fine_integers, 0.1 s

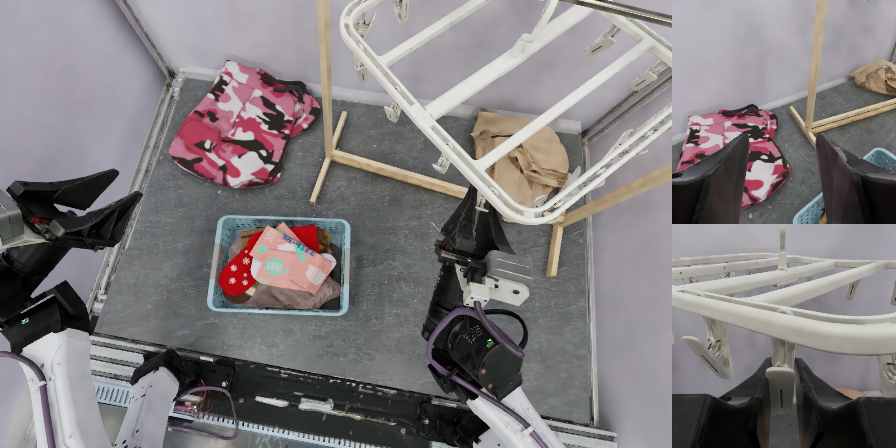R 348 -158 420, 90 -9 42, -11 -99 1, 16. L 294 343 373, 85 -50 17, -51 -86 1, 48. Camera 149 0 858, 28 5 -96, 17 -99 0
34828,-15792,41993,16440,-746,25602,1578,29366,34310,37259,17295,-4647,20573,4812

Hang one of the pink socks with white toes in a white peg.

34874,-14593,41494,16100,949,27899,1510,29364,34308,37270,17293,-4651,20576,4756
